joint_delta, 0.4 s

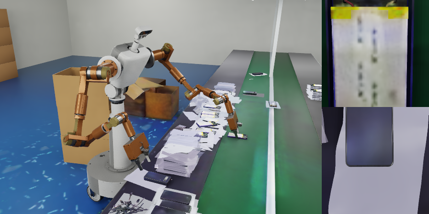R joints 122 -65 -56 -113 33 102 -5, 612 -537 89, 42 4 -91, 9 -100 0, 84. L joints 4 89 -56 -44 -16 78 -52, 902 235 17, 35 7 -93, 19 -98 0, 84. Base. Camera 1343 -1642 896, -47 82 -34, 87 50 0

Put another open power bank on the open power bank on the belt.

L477501472445474613461500 B500500500
